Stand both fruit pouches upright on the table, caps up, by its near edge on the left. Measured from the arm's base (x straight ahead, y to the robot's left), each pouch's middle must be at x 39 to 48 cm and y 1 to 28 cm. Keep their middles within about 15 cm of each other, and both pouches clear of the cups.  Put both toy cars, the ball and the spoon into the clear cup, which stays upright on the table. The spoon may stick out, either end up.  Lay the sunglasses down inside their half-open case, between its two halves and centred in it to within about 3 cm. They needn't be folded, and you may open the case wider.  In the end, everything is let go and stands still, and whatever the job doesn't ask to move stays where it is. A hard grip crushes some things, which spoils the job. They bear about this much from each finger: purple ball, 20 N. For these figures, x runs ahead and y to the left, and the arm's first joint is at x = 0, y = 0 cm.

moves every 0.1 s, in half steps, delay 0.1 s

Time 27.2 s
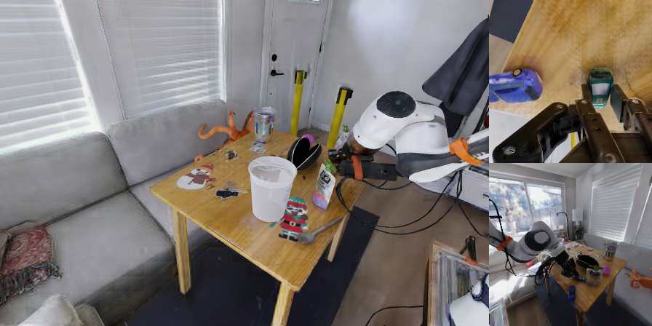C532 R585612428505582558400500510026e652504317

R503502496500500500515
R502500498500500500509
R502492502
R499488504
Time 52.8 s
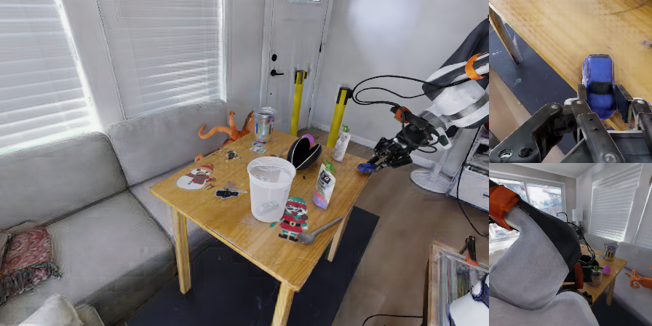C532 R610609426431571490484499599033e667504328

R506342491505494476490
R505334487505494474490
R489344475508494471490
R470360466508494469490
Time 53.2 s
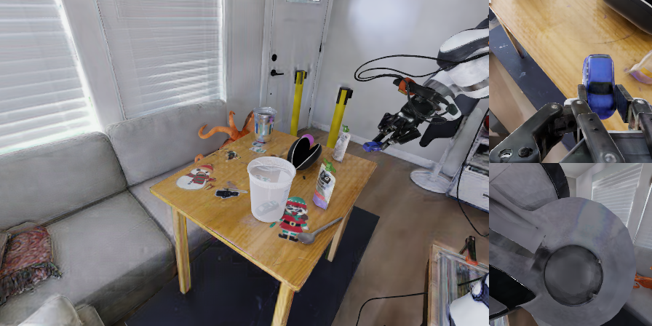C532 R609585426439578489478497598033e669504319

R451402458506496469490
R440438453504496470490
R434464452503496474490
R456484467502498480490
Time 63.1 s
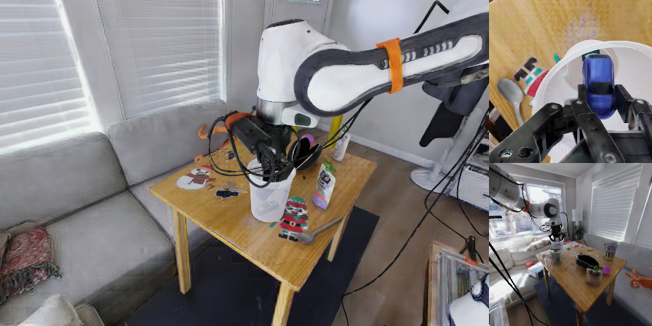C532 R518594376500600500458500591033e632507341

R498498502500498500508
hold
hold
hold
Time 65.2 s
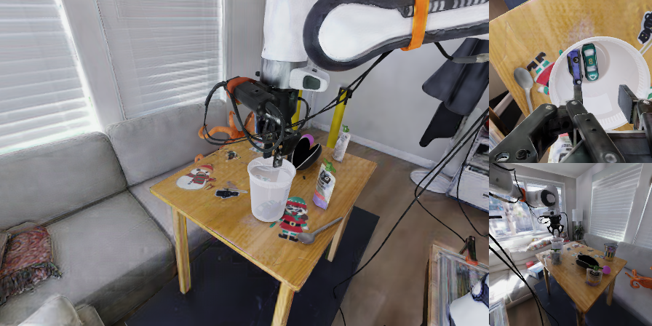C532 R520574375496600497454501589041e636506336

R609494465496496507500
R615504464498496508500
R620512463498498508500
R617516464500498512500
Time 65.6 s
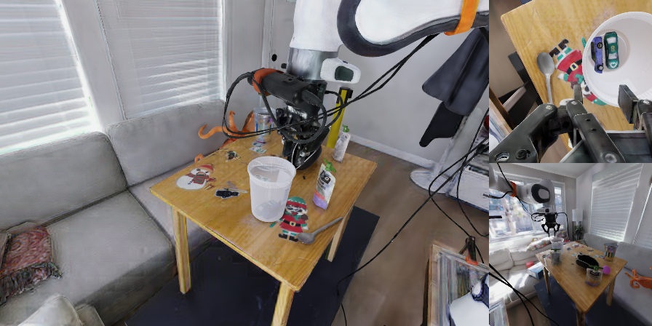C532 R532571369494600493451503587041e647504327

R613522465499498514500
R602544467499496516500
R592564469499496516500
R581576473499496516500
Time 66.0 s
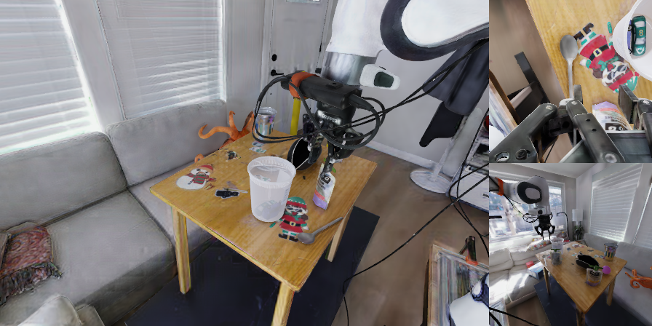C532 R545575364489599490447503585041e658504316

R561590481499498516500
R543590488499498514500
R532584494500498512500
R523572496498500510500
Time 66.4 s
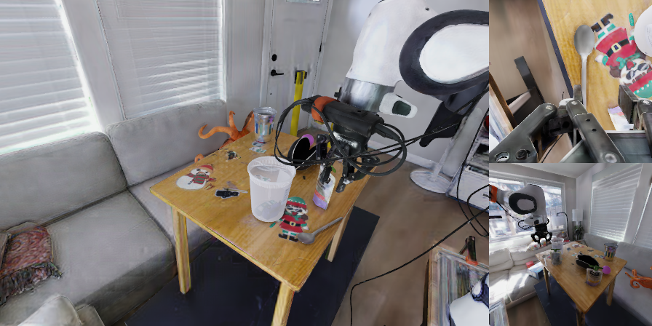C532 R551586362484598488445502583041e665505311

R517552497498500508500
R515540499500502508500
R511534498500502508500
R511532498500502508500
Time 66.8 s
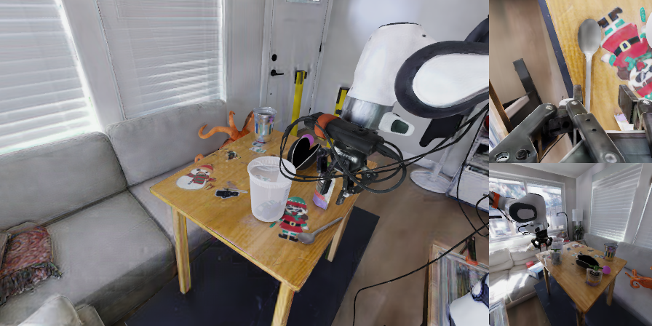C532 R552593362482597486444502583041e665505311

R511530498501502506500
R511528498501502506500
R511528498501502506500
R509528498501502506500
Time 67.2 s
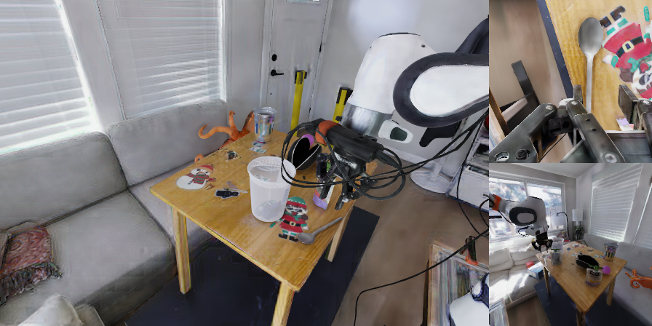C532 R552596361481597486443501582041e665505311

R508524500
R508520500
R508514500
R508510500
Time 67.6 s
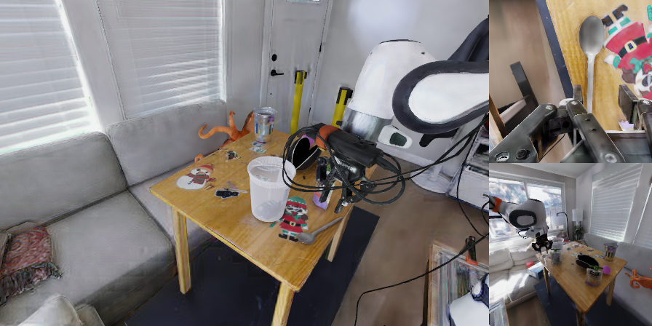C532 R552598361480597486443501582041e666505311

R508510500
R508510500
R508508500
R508504500
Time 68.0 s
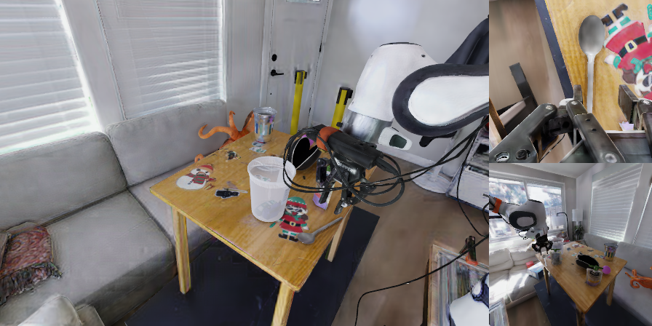C532 R553599362479597486444500583041e666505311

R506498499
R502496498
hold
hold
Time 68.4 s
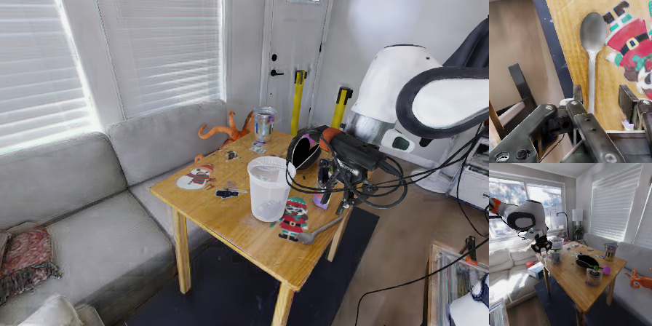C532 R553599361478597487444499583041e667506310

hold
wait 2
R494520499
R489538496
R485554493
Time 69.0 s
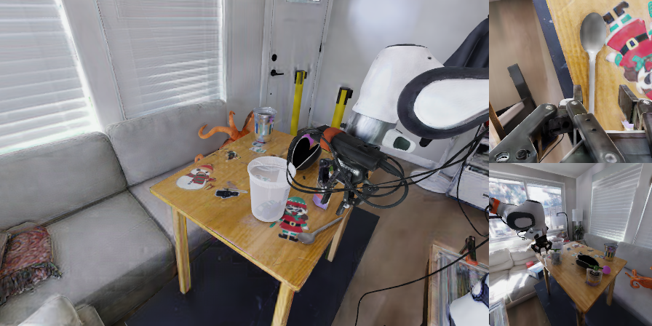C532 R553600361478597487444499583041e667506310

R482560490498502498500
R482556490
R481548492
R485532493
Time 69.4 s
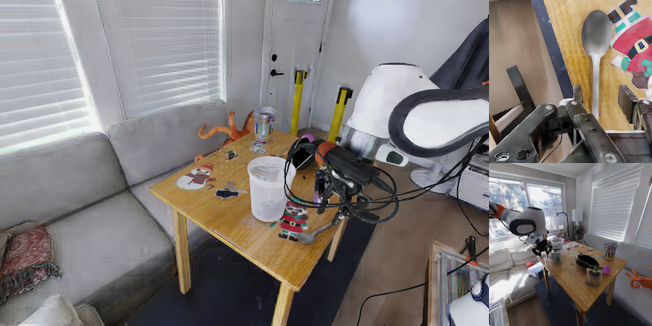C532 R552608360478597487445499583041e664505313

R487526493
R487520493
R487520493
R487522493
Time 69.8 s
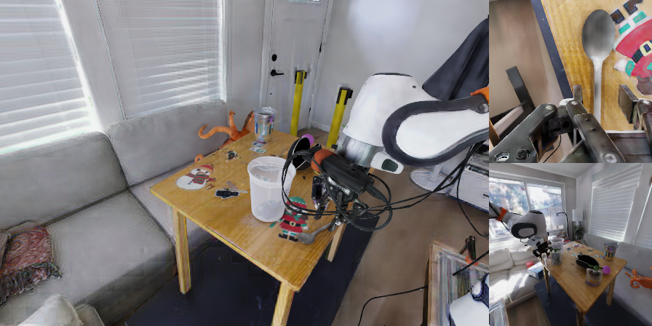C532 R551611360478597486445499584041e662504314

R487524493
R489524494
R489518494
R491512496
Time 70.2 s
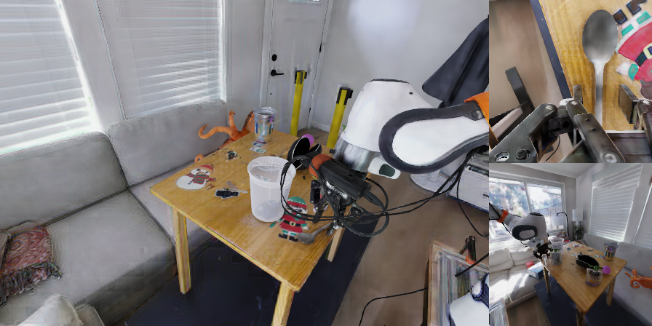C532 R550614359478597486445499584041e661504315

R491506496500502500460
R493504496500502500460
R493504496500502500461
R495504495500500500470
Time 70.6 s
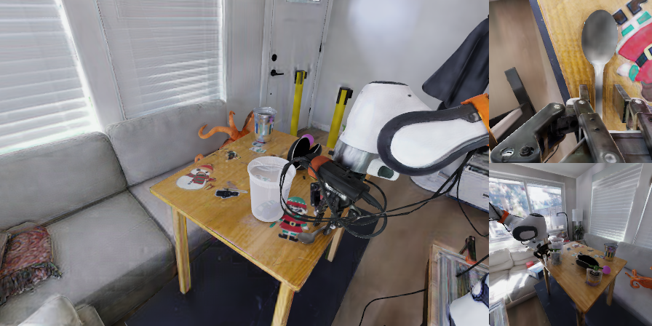C532 R550615359478597487445499584021e660504316

R495504497500500500480
R496502497500502498489
R498502500498502498493
R498502500498502498494
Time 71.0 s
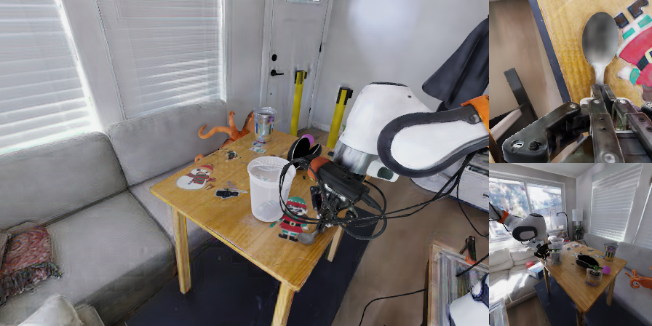C532 R549615359478597487445499584007e660504316

R500502500498500498494
hold
hold
hold
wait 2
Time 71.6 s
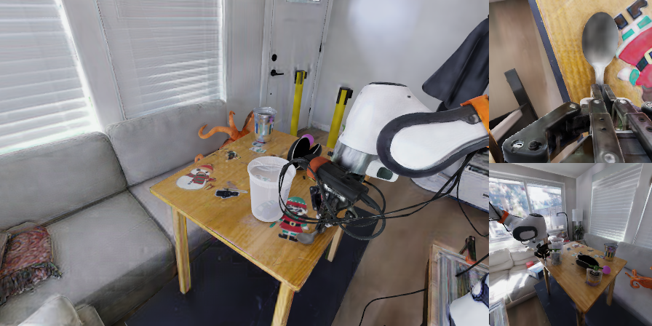C532 R549615359478597487446499584007e660504316

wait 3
R504502501
R504502501
R504502501
R504502501
R504474501
R504446501
R504402503
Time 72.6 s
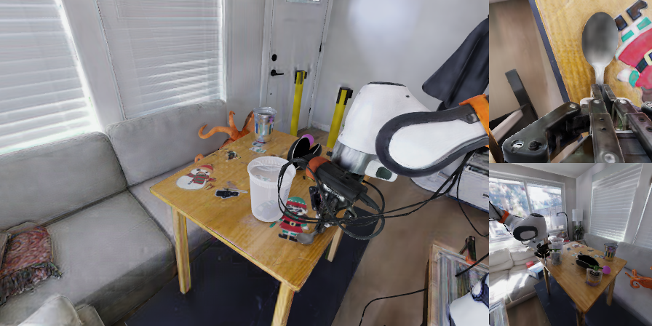C532 R549614358479597485446501584007e660504315

R505362505
R508336510
R512326511506500501493
R505338517506500501493
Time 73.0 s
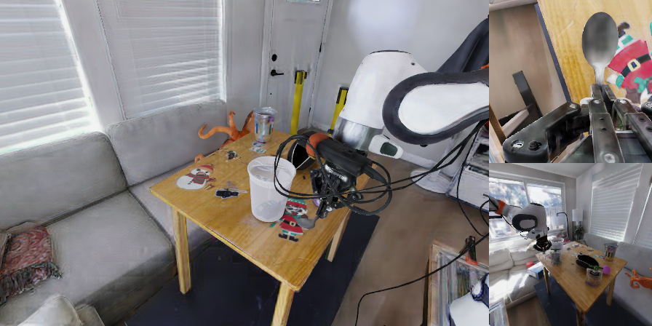C532 R547595358478596484445502584007e663505313

R497354524
R492390529512498490493
R489420533518496483494
R486442532526490472493
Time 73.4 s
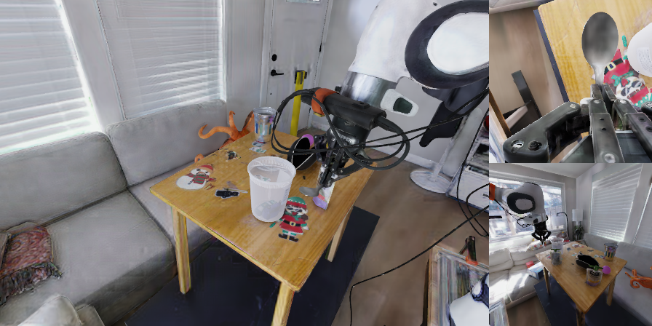C532 R545577360480597488445499583007e664505311

R480454531531488465494
R473458533534486462493
R468458537536486462493
R465458542536486462493
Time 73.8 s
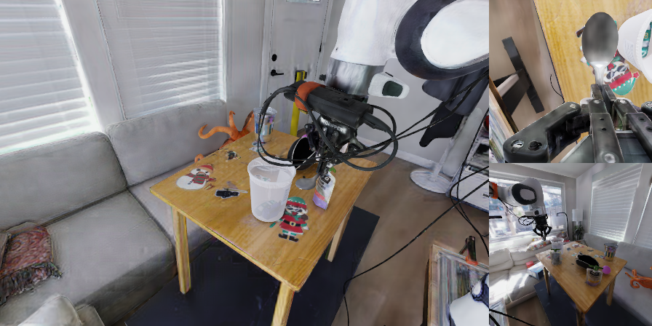C532 R542573363497600504438495578007e656504316

R462458546536486462493
R458458549536488462494
R455460550534488464493
R451462550534488464494
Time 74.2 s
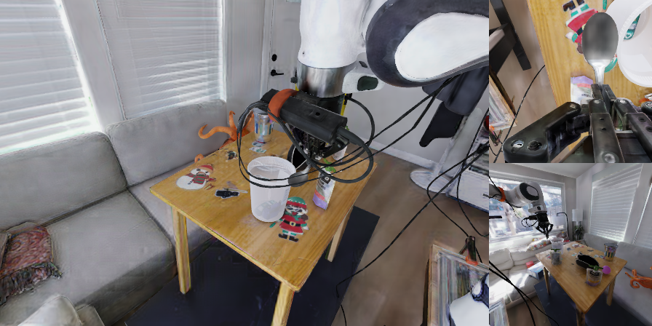C532 R537570368516596523431494572007e643504326

R449462549534488464494
R448464547536488464494
R445464542536488464494
R458472528523492474494
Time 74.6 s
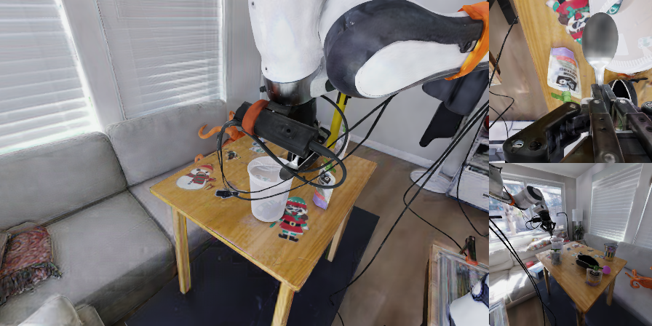C532 R532567374531585542424495565007e630508336

R460472525521492478494
R468468528523494478494
R472464529523492478494
R478468518517494485494
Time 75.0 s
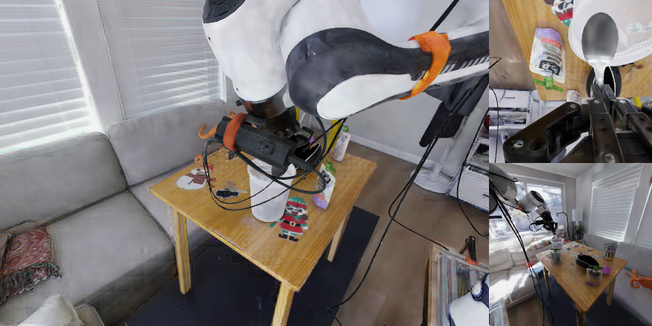C532 R527566377538576552422497562007e618513341

R480470517515494485494
R484466519513494484494
R486464522515492485494
R486466522515492485494
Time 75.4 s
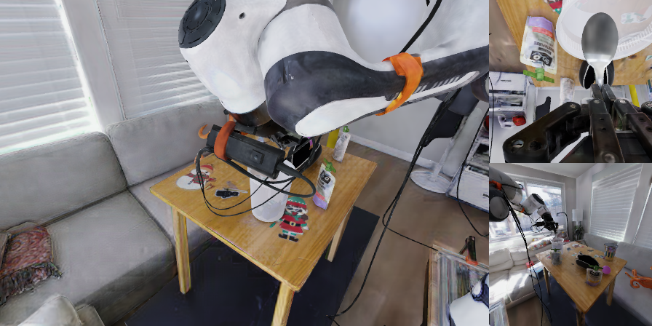C532 R524565379541571557420498560007e612517342

R486466520515492485494
R488466518513492484494
R493468515511494488494
R498468512508496491494
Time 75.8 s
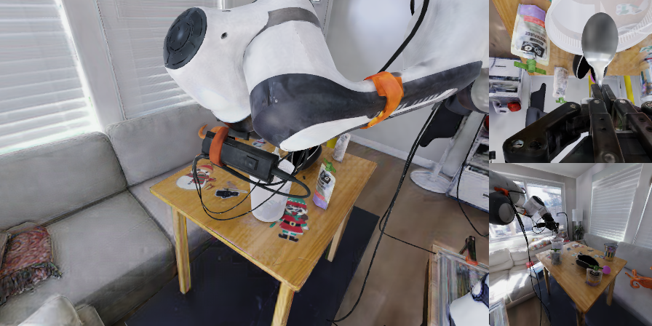C532 R521565380543565562418499558007e608520342

R500468510505498495494
R502466511505498495494
R502466509505498495494
R502468509505496495494
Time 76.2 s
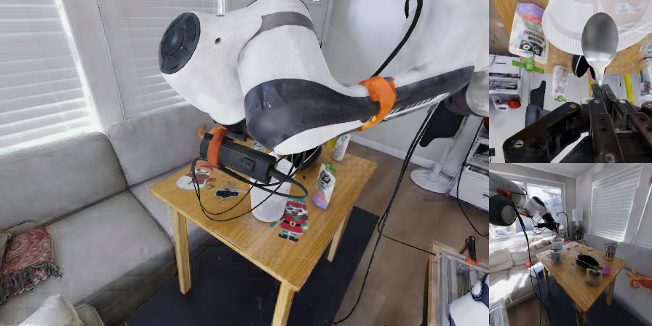C532 R521564381544564563418500558007e607521342

R501474504503496496494
R502484502
R504490503
R504494503
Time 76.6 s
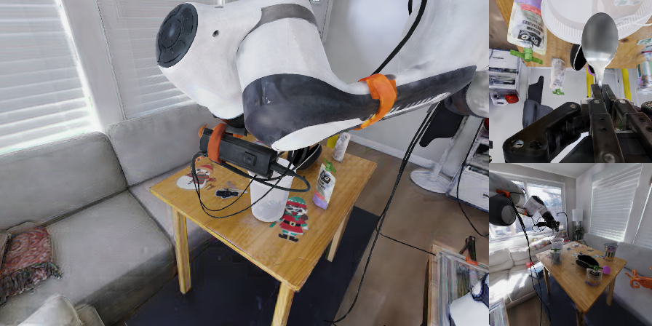C532 R521561381544563564418500557007e606521341

R504498503
R504498501
hold
hold
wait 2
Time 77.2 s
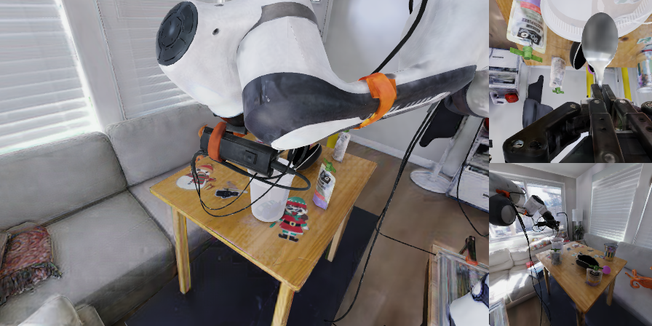C532 R521561381544563564418500557007e606521341

hold
hold
R502504500
R502504500
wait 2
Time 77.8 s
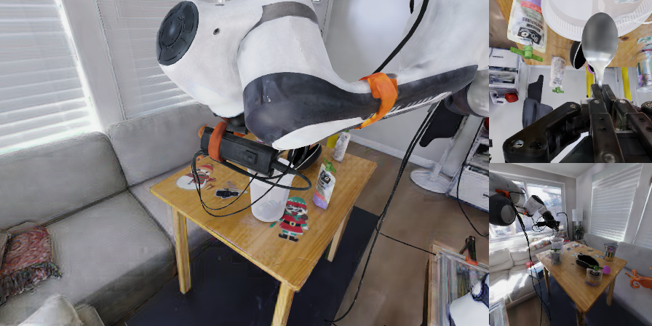C532 R521561381544563564418501557007e606520341

hold
hold
hold
hold
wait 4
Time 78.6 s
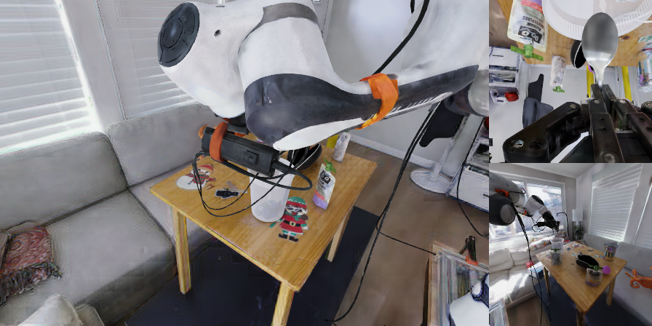C532 R522561382544562564418501557007e607520341

hold
hold
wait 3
R500526498
R500552500
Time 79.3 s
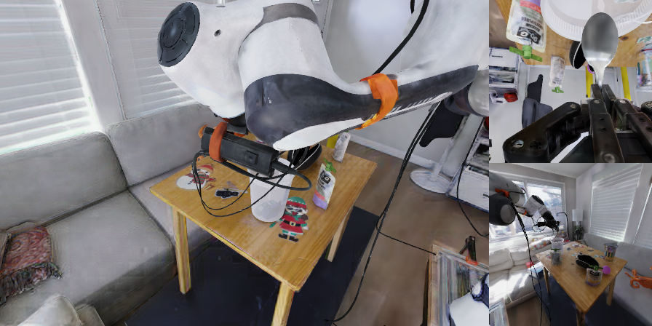C532 R521561382544563564417500556007e607520341

R502576500
R504584501
R506578499
R504564499
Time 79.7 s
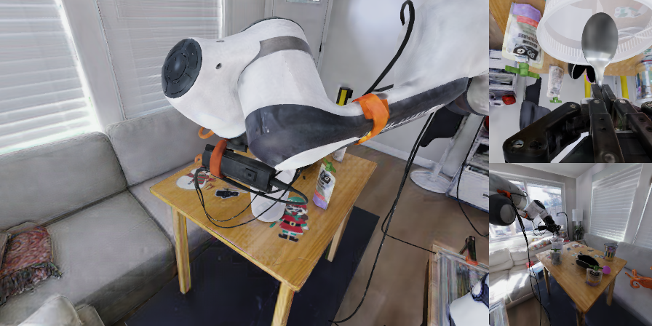C532 R521573382544563564417501556007e607520342

R503544496
R501534496
R501530494
R499528496
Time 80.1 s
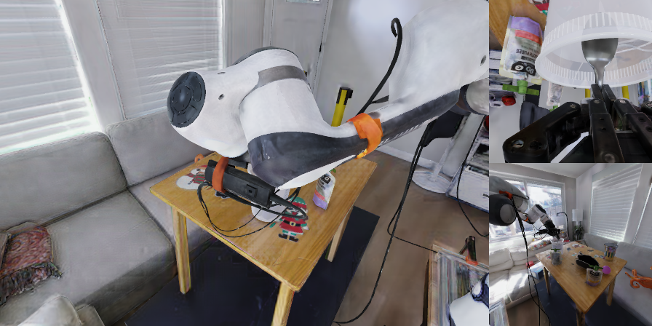C532 R522579382544562565417501555007e607520343

R499526496
R499524496
R499524496
R497524495
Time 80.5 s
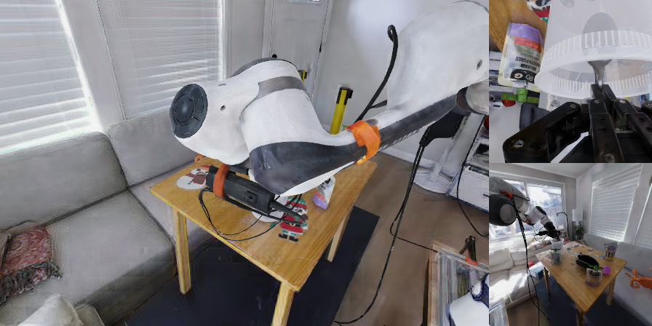C532 R522582383544562565417501555007e607520344

R497520495
R497516495
R495510493
R495508493
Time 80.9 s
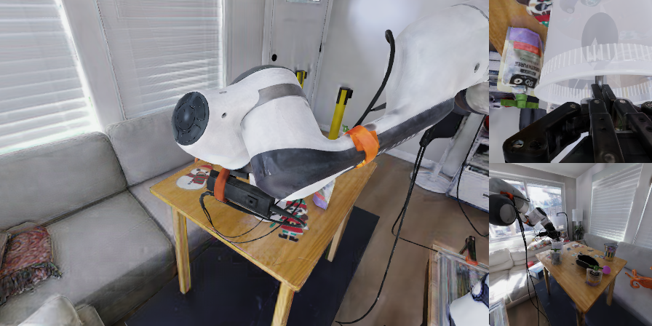C532 R522584383544562565417501555007e607520344

R495506493
R495506493
R495506495
R495504497
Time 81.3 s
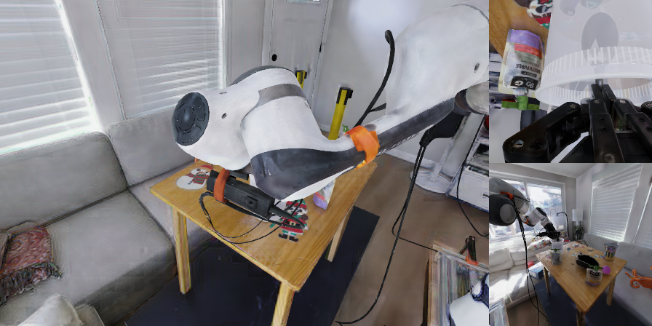C532 R522584382544563564417500556007e607520344

R495504497
R496502497
R496500497
R496498497
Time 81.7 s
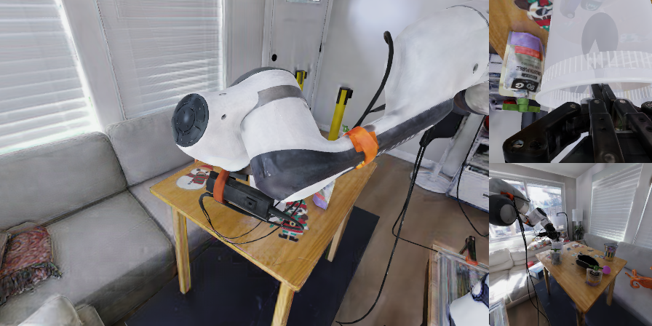C532 R522585382544563564417500556007e607521344

R496498499
R496498499
hold
hold
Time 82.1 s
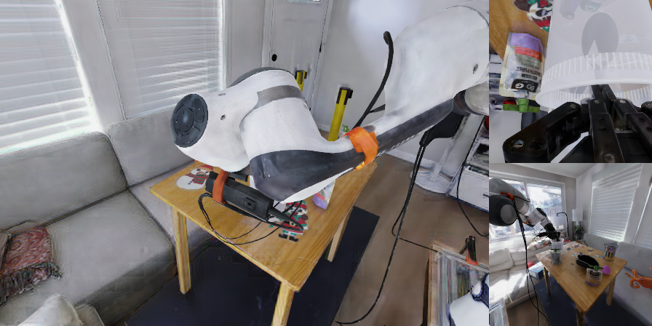C532 R522585382544563564417500556007e607521344

hold
hold
hold
hold
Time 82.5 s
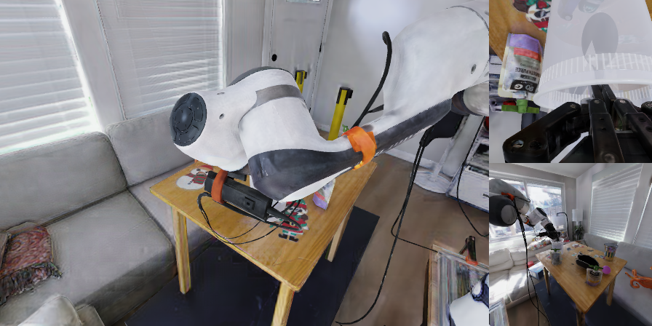C532 R521585382544563564417500556007e607521344

R504498501500500498524
R504498501500502498524
R504498501500502498523
R502498500500500498514
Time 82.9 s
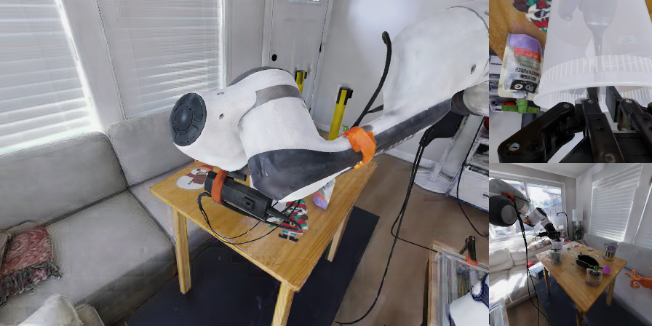C532 R521585382544563564418500557025e606521344

R502500498500500500505
hold
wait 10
R494474491
R487448481
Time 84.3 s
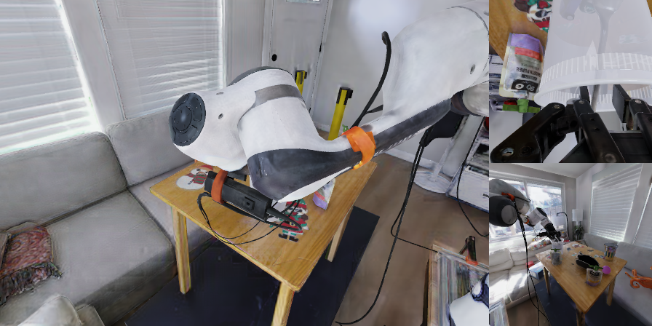C532 R521585382544563564418500557030e606521343

R481406474496498501500
R475376471491494504500
R500378502480488508500
R528394536469484510500
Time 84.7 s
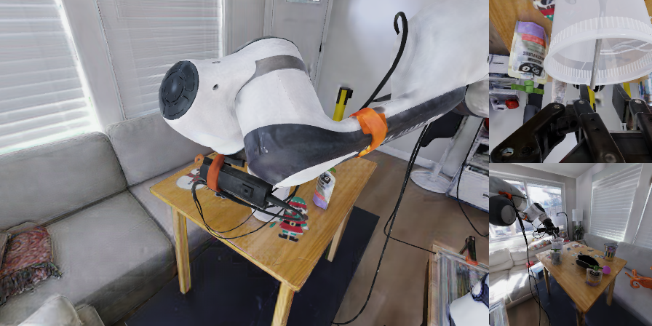C532 R520571378542566563417500556030e609519342

R553438561469484510522
R564474578473484511522
R572504579480484510520
R558516556489488506512
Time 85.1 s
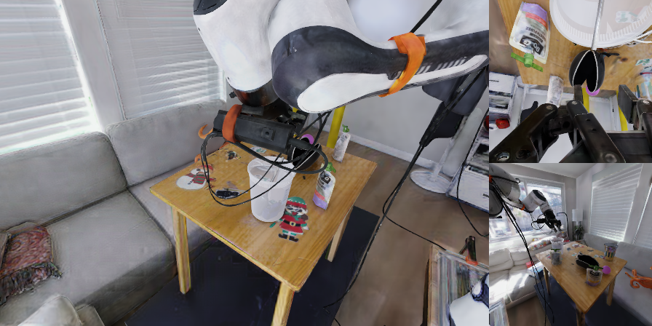C532 R527562387535578552414504551049e619513341

R561520553491488504500
R563520553489486504500
R569520563486484507500
R559512552491486506500
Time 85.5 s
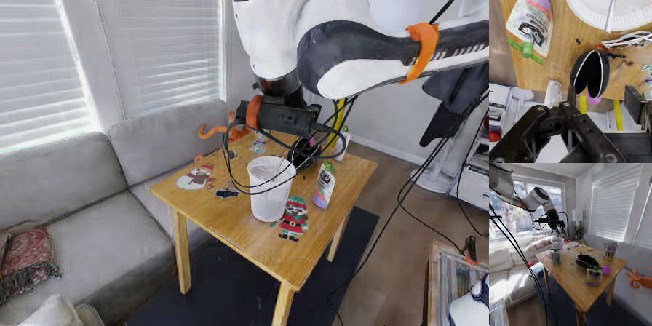C532 R534565395531583547412505548053e630508339

R563510553491488506500
R565512554491486506500
R570516561486484507500
R556512548491486506500
